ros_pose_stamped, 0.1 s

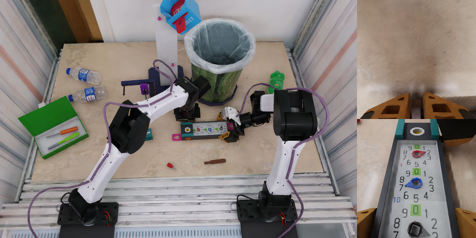R 317 -176 22, -3 86 -51, 100 4 0, 68. L 367 -43 17, 12 -1 -99, 3 -100 1, 8. Camera -168 -5 967, 49 0 -87, -2 -100 -1
right_pose: {position: {x: 0.3172, y: -0.1756, z: 0.0224}, orientation: {x: -0.603, y: -0.626, z: -0.343, w: 0.356}}
right_gripper: {position: 0.0680}
left_pose: {position: {x: 0.3672, y: -0.0429, z: 0.0172}, orientation: {x: 0.998, y: 0.017, z: 0.062, w: 0.005}}
left_gripper: {position: 0.0075}

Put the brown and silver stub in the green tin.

right_pose: {position: {x: 0.3181, y: -0.1763, z: 0.0205}, orientation: {x: -0.598, y: -0.635, z: -0.345, w: 0.346}}
right_gripper: {position: 0.0268}
left_pose: {position: {x: 0.3802, y: -0.0442, z: 0.0186}, orientation: {x: 0.996, y: 0.015, z: 0.091, w: 0.001}}
left_gripper: {position: 0.0034}
